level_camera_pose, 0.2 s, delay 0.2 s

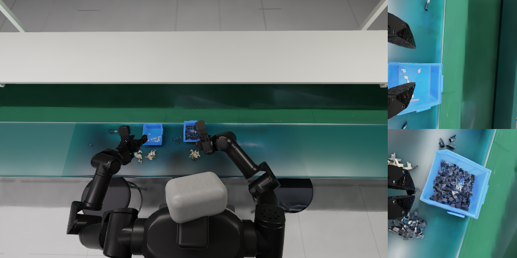R 16 1220 457, -13 91 39, 95 0 31, 7. L -348 1161 484, 5 70 71, 100 -7 -1, 60. Camera 1297, -2 91 41, 100 2 0
R504805364487591539595500531007 L413790371505570571600493499060

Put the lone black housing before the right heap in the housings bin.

R494807376488590542596499528000
